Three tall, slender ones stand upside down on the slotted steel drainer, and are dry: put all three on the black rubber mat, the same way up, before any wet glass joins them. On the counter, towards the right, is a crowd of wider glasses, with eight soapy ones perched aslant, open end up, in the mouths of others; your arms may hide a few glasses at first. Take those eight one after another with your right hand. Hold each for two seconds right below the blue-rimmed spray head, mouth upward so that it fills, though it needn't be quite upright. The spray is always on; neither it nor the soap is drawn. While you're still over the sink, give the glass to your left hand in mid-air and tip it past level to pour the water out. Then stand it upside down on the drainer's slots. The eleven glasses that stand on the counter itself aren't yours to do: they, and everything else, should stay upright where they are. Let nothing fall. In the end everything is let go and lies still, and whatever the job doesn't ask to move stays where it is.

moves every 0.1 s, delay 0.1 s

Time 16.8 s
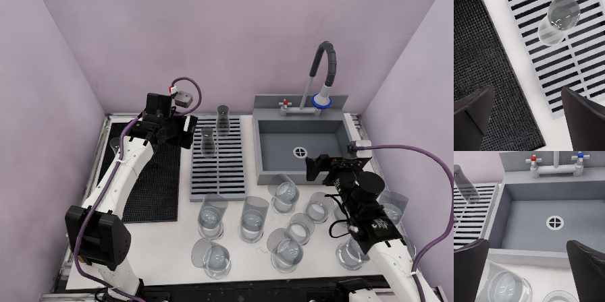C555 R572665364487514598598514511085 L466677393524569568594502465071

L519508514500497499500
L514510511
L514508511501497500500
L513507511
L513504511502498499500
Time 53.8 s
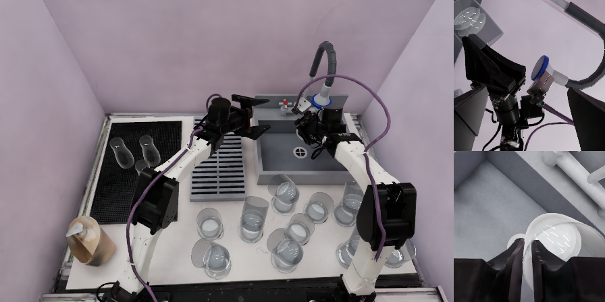C555 R570695413467556576577469556007 L536670411579522557490412547085

R498494498
R499494498
R499495498
R500495498
R500497498
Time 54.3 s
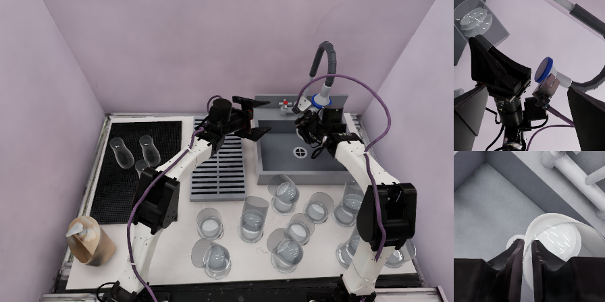C555 R570694413467555576577469556007 L537672411579523557491413548085

hold
R501502499
R501504499
R500504499
R500504499
R500504499
R501504499
R501503499
R500503499
R500503499
R500503499
R501503499
R501503500
R501503500
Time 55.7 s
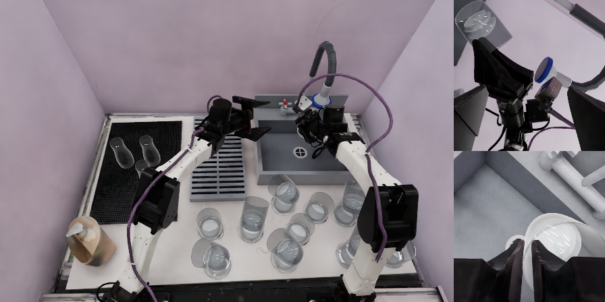C555 R570692413467555577577468556007 L537672411579523557491413548085

R500502500
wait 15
R496497496501500502494
R491493491501501504494
R484486481503502507494
R476479471504502510494
R472473467506502512494
R469464469509502515494
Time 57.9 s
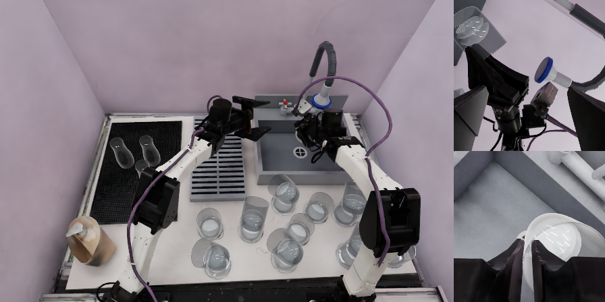C555 R567692407466555576579472555007 L537672411579523557491413548085

R471462471510504518494
R475469475509504518494
R478473481507503521494
R480475489507503524494
R484476497506502527494
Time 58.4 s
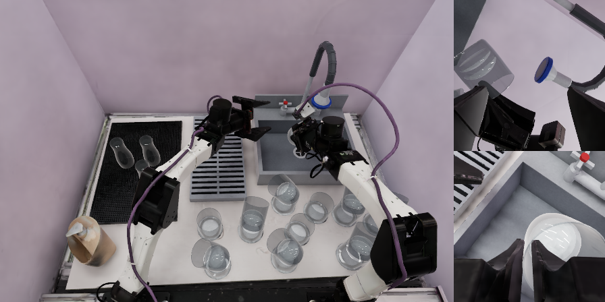C555 R558681398460542582585482550007 L537672411579523557491413548085

R485475501506500529494
R486471503506498530494
R487469503507496530494
R491468501506495530494
R491469499505494531494
